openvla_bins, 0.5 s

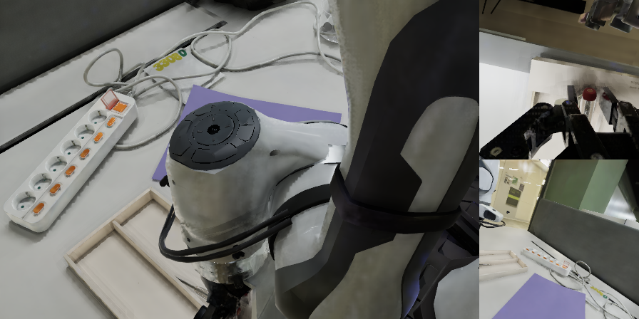R -4 201 562, 5 65 76, -53 66 -53, 31. Camera 608, 0 -64 -77

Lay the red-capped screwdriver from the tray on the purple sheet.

128 128 128 128 128 128 90
